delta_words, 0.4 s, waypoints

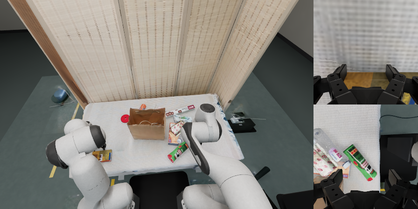R 241 855 385, 2 100 -3, 3 -3 -100, 85. L -498 1148 425, 3 98 -18, 99 0 12, 72. Camera 1165, -1 79 62, 100 1 0

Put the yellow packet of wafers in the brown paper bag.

L left 1 up 1 near 45 tipaway 1 ccw 7 open 1
